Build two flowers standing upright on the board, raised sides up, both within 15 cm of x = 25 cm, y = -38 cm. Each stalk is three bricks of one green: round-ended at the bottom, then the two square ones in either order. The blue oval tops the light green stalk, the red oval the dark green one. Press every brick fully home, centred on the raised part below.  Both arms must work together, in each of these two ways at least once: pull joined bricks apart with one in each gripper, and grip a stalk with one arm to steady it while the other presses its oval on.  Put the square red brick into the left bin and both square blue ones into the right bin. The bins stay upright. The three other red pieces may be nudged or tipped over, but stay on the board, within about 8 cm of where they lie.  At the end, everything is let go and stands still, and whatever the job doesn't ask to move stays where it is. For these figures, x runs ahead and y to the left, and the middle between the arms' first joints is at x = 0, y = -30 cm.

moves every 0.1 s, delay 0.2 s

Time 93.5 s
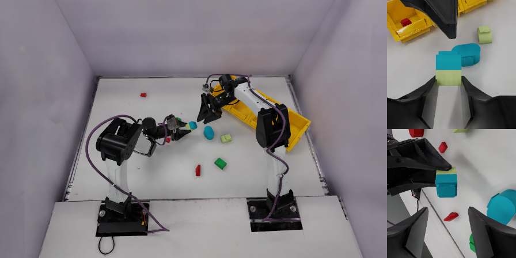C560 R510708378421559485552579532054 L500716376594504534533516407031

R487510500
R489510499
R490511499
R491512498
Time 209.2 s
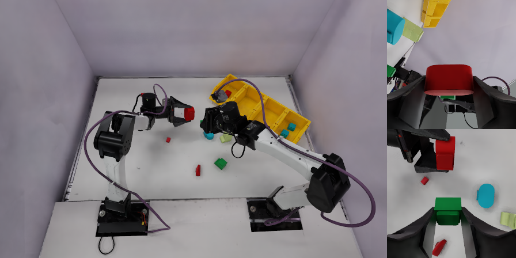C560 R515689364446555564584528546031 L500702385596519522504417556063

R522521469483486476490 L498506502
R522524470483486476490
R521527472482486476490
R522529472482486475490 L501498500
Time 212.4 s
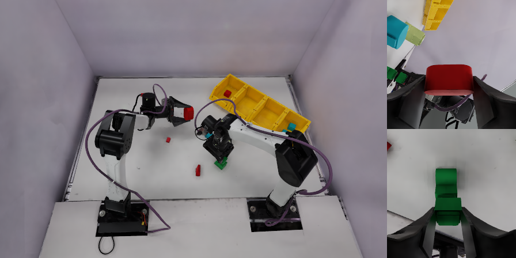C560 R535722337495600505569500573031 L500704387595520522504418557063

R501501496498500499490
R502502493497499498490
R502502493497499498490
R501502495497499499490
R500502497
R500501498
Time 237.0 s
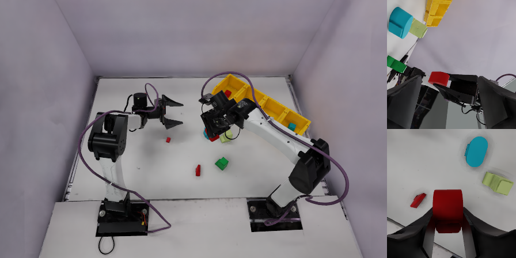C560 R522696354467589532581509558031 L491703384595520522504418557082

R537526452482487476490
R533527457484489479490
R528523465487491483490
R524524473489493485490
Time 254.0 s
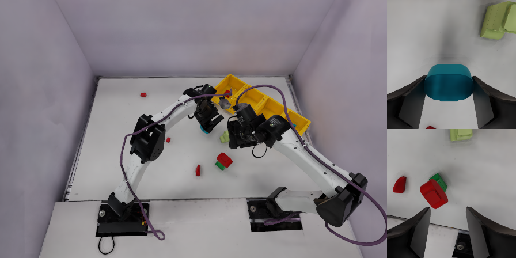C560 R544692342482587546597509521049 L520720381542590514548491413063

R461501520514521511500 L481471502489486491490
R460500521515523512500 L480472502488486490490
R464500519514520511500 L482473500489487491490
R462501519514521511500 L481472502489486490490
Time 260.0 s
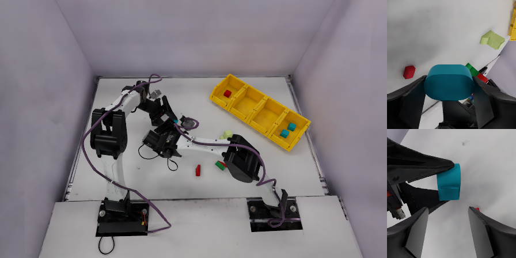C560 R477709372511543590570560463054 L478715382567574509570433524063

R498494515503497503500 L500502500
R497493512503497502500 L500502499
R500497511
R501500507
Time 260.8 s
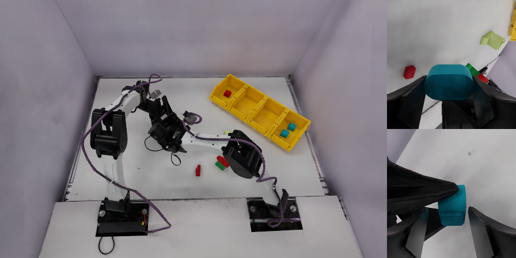C560 R478711381508541591569564465054 L478716382567574509570433524063

R502508503
R503508502
R503508502
R503508502
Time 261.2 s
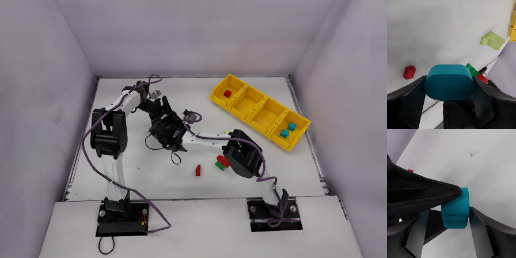C560 R477711382507541591569564466054 L478716382567574509570433525063

R503508502
R504507502
R504507501
R503506501
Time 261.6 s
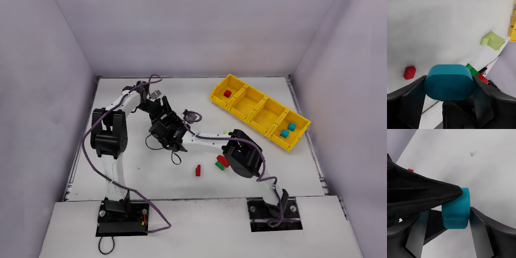C560 R477711382507541591570564467054 L478716382567574509570434525063

R502504500
R501502500
hold
R501498499
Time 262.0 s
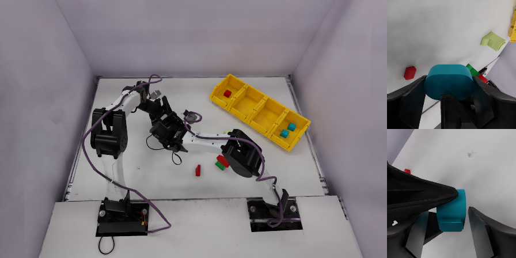C560 R478713382507541591570563466054 L478716382567574509570434525063

R501498499
R501498499
R501498499
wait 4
R500498499500500500460
R500498499500500500460
R500498500500500501460
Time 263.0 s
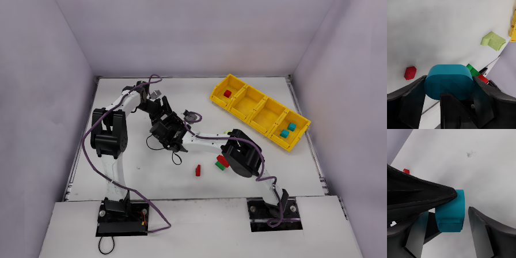C560 R478714382507541591571562466049 L478716382566574509571434525063

R499497500501501502470
R499497500501501502470
R499497500501501502470
R499497500 L500499501500500499520
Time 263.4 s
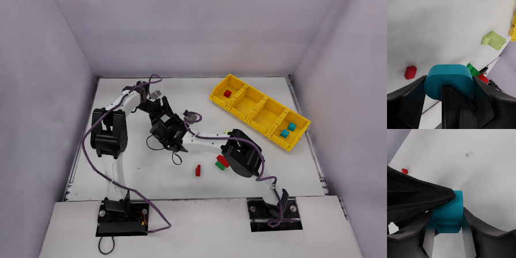C560 R478714382508541591571561466031 L478716382566574509571434525063

R499497500 L500499501500500499520
R499497500 L500499500500500500519
R499497501
R500498501
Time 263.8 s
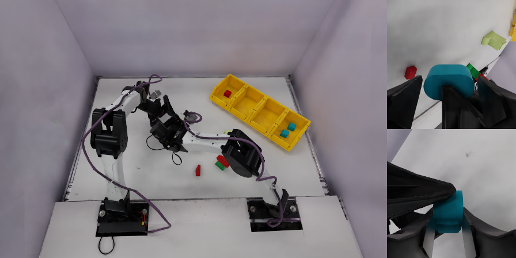C560 R478714382508541591571562466031 L478716382566574509571434525081

R499498501
R499498500
L490488499
L480477498
L481477499
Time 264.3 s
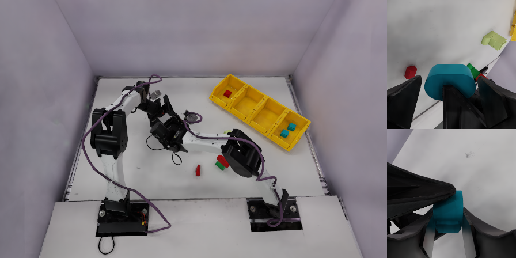C560 R479714382508541591570563466031 L478716381566574508571434525082

R498493488 L477468502508502499500
R496487475 L478462502513506498500
R497487476 L484462502514507498500
R503480467496500502490 L499468501517508497500
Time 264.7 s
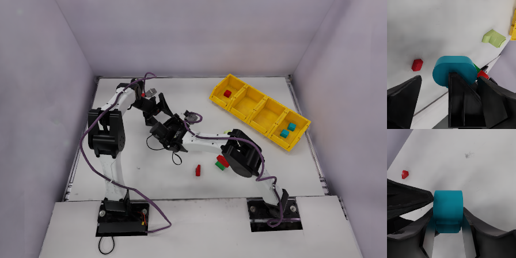C560 R479714382509541591570562465031 L472713382566575509571434524082

R512473465493501505490 L514479496519508497500
R520470465491503505490 L524489493518508496500
R530473466487503507490 L528495493520509496500
R535484466483503506490 L531496497523510496500
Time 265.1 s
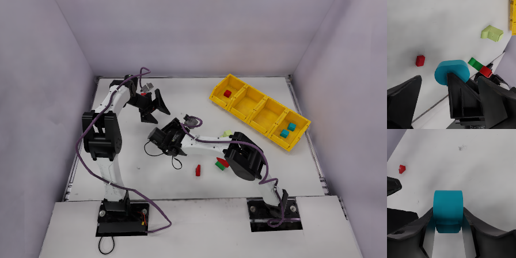C560 R480710375510543590570561463031 L469707382567573514572432513082

R537496467480502505490 L528496499523509496500
R541500471478503505490 L527495500525509496492
R544502474476504506490 L528494501527509495493
R538504479478503505490 L523493502524508496494
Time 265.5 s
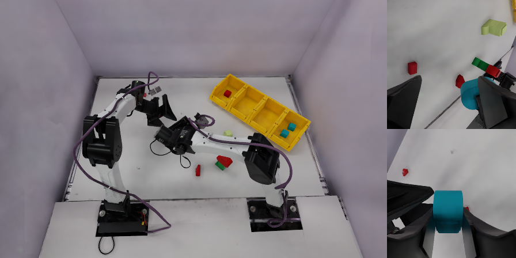C560 R489701367510553584563562454031 L477709378569570518572430497081

R540503481477504506490 L525493502526509496500
R540503479475503506490 L526493503528509496500
R532507480478502505490 L522494502524508496500
R535505482476503506490 L524494501526508496500
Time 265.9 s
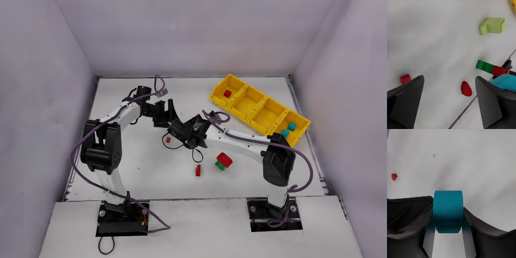C560 R501698364511566574557557441031 L484711376572565524569431479075

R537505482475503507490 L524493503528508496500
R530508482478502505490 L519493502524507497500
R534507483477502506490 L522491502526507497500
R534506483475501507490 L523491505529507496500
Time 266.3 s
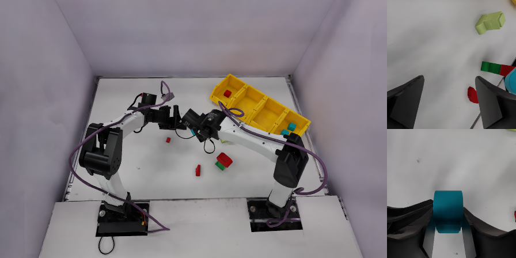C560 R512697363511578561550549428031 L490714373576559528565434462075

R527508483478499506490 L519492504525506497500
R532508487477499506490 L521492503526506497500
R532508488476499507490 L522491505528506497500
R526509487478497506490 L518493504525505497500
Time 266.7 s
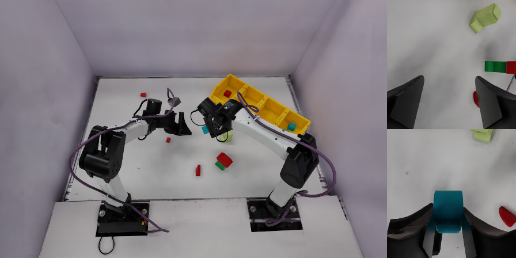C560 R524696364510588547541540418031 L496716370580552530560440447075

R528509493478498507490 L520493503525505497500
R526508497478498509490 L521491505527505496500
R521508499480497509490 L520492504525504496500
R520517505479498509490 L521495502525505497500
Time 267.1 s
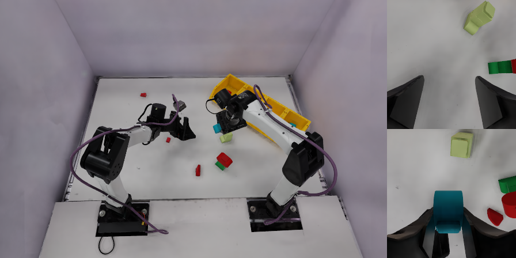C560 R536698366508595532535527410031 L501717369583546532554449433075

R516527507479497509490 L522496503524505497500
R513532508479497509490 L521500503524504497500
R505539504482496509490 L525505500525505497500
R498542500486496508490 L528508497526506497500
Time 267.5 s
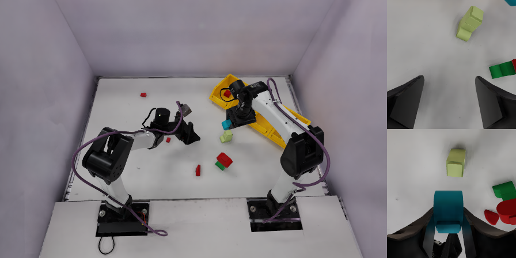C560 R546702371504598518530516406031 L508716367586537533547462420075

R491534495491496508490 L523503500523504497500
R488524493493496507490 L526501501524504496500
R489514494495496506490 L526500503523503495500
R490509495496497505490 L527501502522503495500
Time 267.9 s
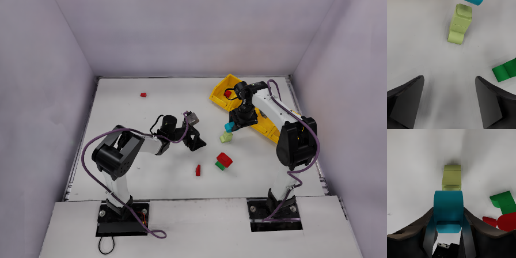C560 R549712373502600507529506404031 L515721364590531531539476411075

R491509494495497505490 L524502503518502496500
R492509493495497505490 L520498507515500496500
R492509492494497505490 L517494511513499496500
R493509493495498504490 L516492512511498496500
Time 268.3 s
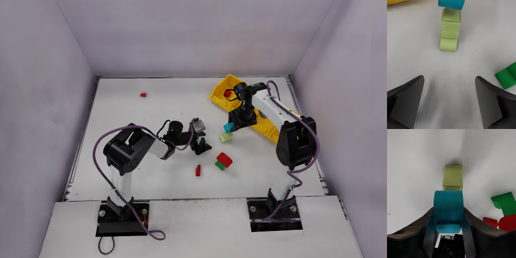C560 R549712373500600507530507405031 L522724363592526529533488406075

R495507494496499502490 L516491511510498496500
R498504496 L515491510509498496500
L514493509508498497500
L513494509507498497500
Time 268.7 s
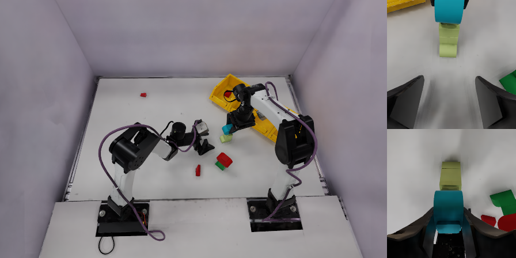C560 R547715372497600504531504405031 L526725364593524530532493405075

L511494509507498497500
L509493508506498497500
L506493507506497497500
L505492507505497497500
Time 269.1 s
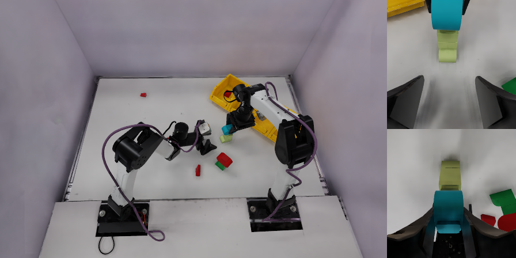C560 R546715372496600503531504405031 L529726364593523529531496405075

L505492507505497497500
L505492506505497497500
L505493505504498497500
L503494504503499498500
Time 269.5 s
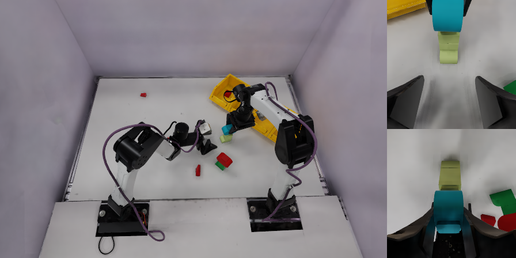C560 R547715372496600503531504405031 L529725365593522531532497405075

L502496503
L500498502
hold
hold
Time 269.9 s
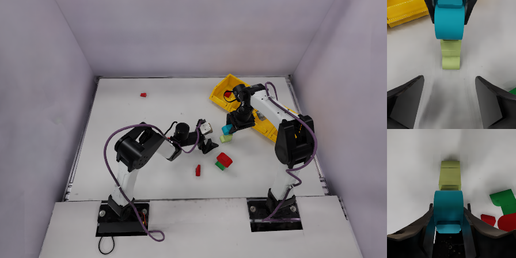C560 R547715372496600503531504405031 L530724366593519532533500406075

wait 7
L505503501
L511505502
L517507504499501500500
L520510502499502500500
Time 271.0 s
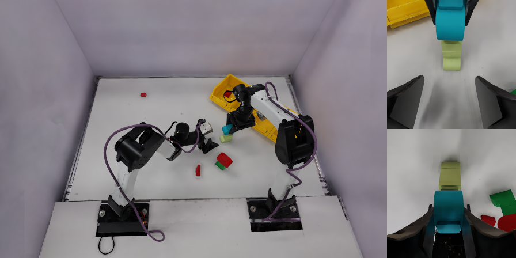C560 R547715372497600503531504405031 L531723367593518533533500406075

L521511501
L519511502
L514508501
L512507501
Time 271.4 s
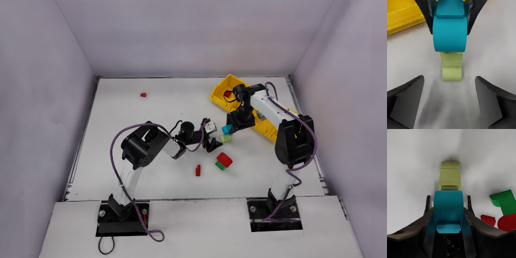C560 R547715372497600503531504405031 L536725369594517531531501405075

L510506501
L511507501
L510507500
L509508500497499501500
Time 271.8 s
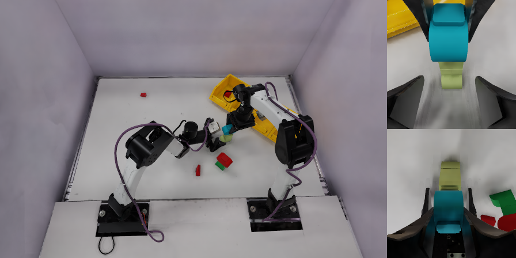C560 R547715372497600503531504405031 L540726370594517530531501405075

L509508500497499501500
L509507501
L507506499
L505506498
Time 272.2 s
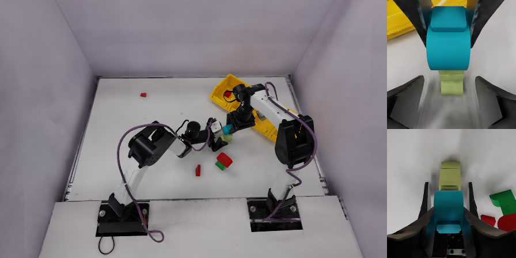C560 R547715372497600503531504405031 L542727371594517530531502405075

L503505497
L502504498
L502504497
L502504497
L502504497
L501503498
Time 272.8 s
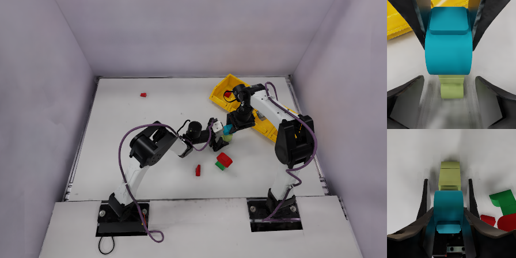C560 R547715372497600503531504405031 L544728371593518531531502405075

hold
hold
hold
hold
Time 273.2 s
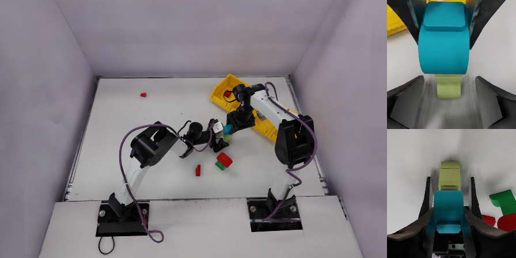C560 R547715372497600503531504405031 L544729370593519531531500405075

L500499501500500500460
L500499501500500500460
L500499501501500500460
L500499500501500500464
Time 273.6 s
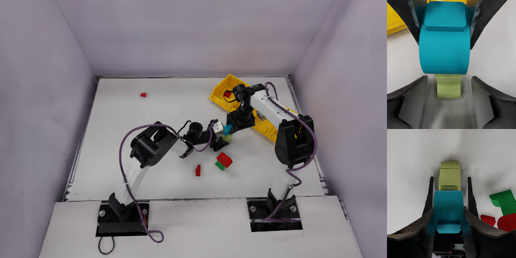C560 R547715372497600503531504405031 L544729370593519531531499405050

L500499500501500500469
L499499500501500500470
L500499500501500500470
L500499500500500500470
